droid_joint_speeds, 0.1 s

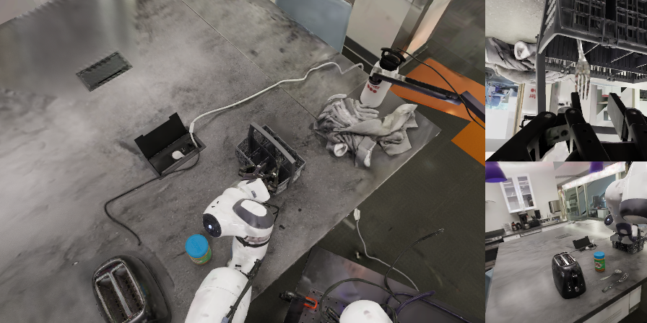R joints 46 62 -75 -137 -10 168 92, 422 -412 185, -14 -85 -51, 99 -12 -7, 34. Camera 274 85 1219, 20 -42 -89, -91 -42 -1

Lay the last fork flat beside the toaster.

[-0.21, 0.05, 0.07, 0.02, -0.02, 0.22, -0.03, 0.62]
